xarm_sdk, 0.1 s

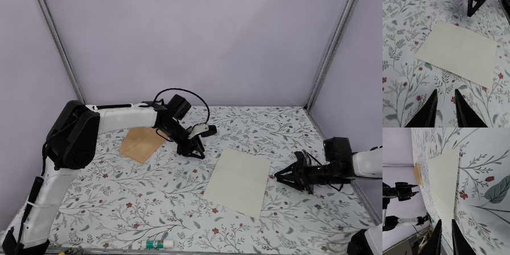R 272 -285 51, 33 77 -54, -22 -50 -84, 18. L 362 -25 71, -6 -68 -73, -100 0 8, 28. Camera -175 -7 646, 76 2 -65, 2 -100 -2
right.set_servo_cartesian([272.2, -285.1, 51.0, -122.9, 0.5, -23.6])
right.set_gripper_position(172)
left.set_servo_cartesian([361.7, -24.6, 71.4, 174.1, -42.5, -86.1])
left.set_gripper_position(269)

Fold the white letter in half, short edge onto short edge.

right.set_servo_cartesian([271.6, -278.6, 57.4, -120.5, 0.8, -22.5])
right.set_gripper_position(169)
left.set_servo_cartesian([362.6, -37.7, 64.0, 177.7, -40.9, -92.6])
left.set_gripper_position(257)
